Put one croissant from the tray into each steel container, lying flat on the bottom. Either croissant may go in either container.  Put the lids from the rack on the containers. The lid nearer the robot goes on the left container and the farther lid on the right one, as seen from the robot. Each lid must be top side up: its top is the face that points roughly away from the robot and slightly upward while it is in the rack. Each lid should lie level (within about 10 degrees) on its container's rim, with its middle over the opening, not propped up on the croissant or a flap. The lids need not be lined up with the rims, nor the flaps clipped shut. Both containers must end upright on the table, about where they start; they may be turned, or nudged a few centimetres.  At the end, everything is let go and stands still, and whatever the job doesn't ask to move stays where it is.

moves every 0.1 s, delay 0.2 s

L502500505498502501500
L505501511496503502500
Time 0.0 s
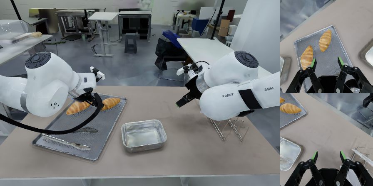C536 R556611386478584549578485561082e609504263 L450617383518586548585510449083e404506261

L510502523488508505500
L514505530483513508500
L516506535478516512500
L516509535478517514500
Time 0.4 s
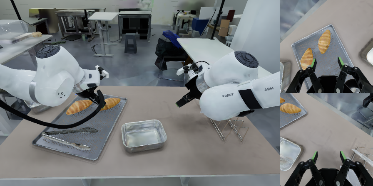C536 R556611386478584549578485561082e609504263 L452618388517591537580509440083e406507269

L514509531481514513500
L511507529486511511500
L506504518492507507500
L505502512496503504500
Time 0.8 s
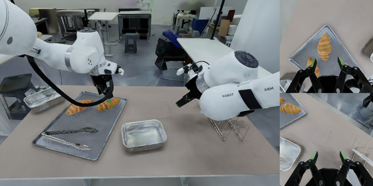C536 R556611386478584549578485561082e609504263 L458623402503600504562501422083e416513293

L502500505
hold
hold
hold
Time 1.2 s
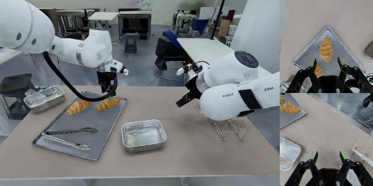C536 R556611386478584549578485561082e609504263 L460624405500600500560500420083e420517300

hold
L500504502500502500500
L500509502500503500500
L501520504500504500500
L502527504500504500500
L502528503
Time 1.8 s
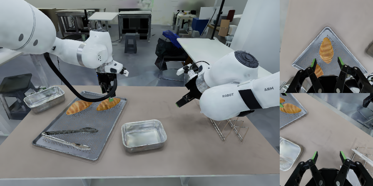C536 R556611386478584549578485561082e609504263 L459626405500600500557500418083e420518301

L501523501
L500515500
L500511500
L501506501501500499460
